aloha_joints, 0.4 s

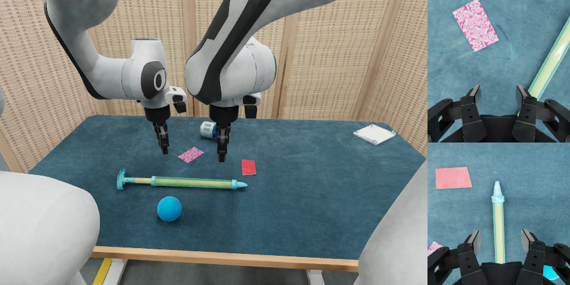R joints 35 -1 -5 -143 1 143 76, 403 -10 147, 0 1 -100, -100 3 0, 56. L joints -8 10 0 -138 -1 149 16, 496 184 97, 2 -1 -100, -92 -38 -1, 50. Camera -156 -5 542, 84 3 -55, 3 -100 0
[-0.133, 0.170, 0.001, -2.414, -0.017, 2.603, 0.280, 0.59, 0.610, -0.020, -0.081, -2.497, 0.021, 2.489, 1.332, 0.66]

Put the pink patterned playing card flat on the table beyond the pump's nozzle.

[-0.226, 0.361, 0.009, -2.154, -0.007, 2.515, -0.091, 0.59, 0.531, -0.225, -0.134, -2.652, -0.047, 2.425, 1.250, 0.66]
